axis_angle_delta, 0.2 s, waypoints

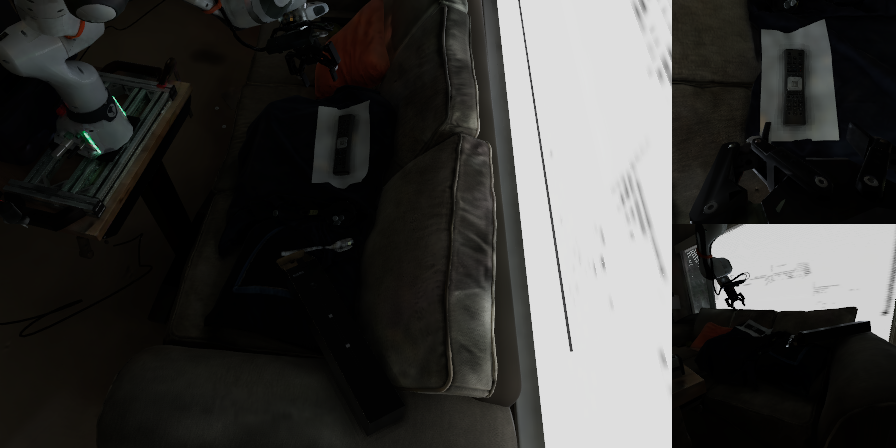R 589 241 325, 42 -20 -88, -90 0 -43, 88. Camera 905 -796 1269, -14 53 -84, 97 26 0

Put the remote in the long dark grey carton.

position: 0.8 1.3 0.2; rotation: 0.96 -0.24 0.16 3.3
